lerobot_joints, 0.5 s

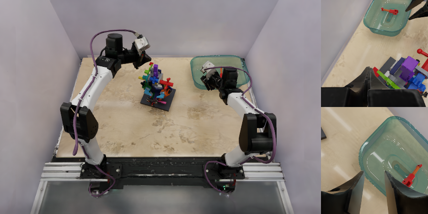R joints 1 91 58 6 -25 -37, 461 -238 161, 79 44 -43, 60 -71 37, 36. L joints -16 104 101 -20 44 28, 468 66 307, 45 -84 -29, -89 -41 -19, 0. Camera -155 12 954, 48 0 -87, 0 -100 0
{"right_j1.pos": 1.5, "right_j2.pos": 91.3, "right_j3.pos": 58.1, "right_j4.pos": 5.9, "right_j5.pos": -24.8, "right_j6.pos": -36.9, "right_grip.pos": 42, "left_j1.pos": -15.9, "left_j2.pos": 104.3, "left_j3.pos": 101.3, "left_j4.pos": -20.2, "left_j5.pos": 43.5, "left_j6.pos": 28.4, "left_grip.pos": 0}

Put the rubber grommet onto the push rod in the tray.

{"right_j1.pos": -0.3, "right_j2.pos": 97.9, "right_j3.pos": 66.6, "right_j4.pos": 0.0, "right_j5.pos": -17.7, "right_j6.pos": -28.4, "right_grip.pos": 45, "left_j1.pos": -15.9, "left_j2.pos": 104.3, "left_j3.pos": 101.3, "left_j4.pos": -20.2, "left_j5.pos": 43.5, "left_j6.pos": 28.4, "left_grip.pos": 0}
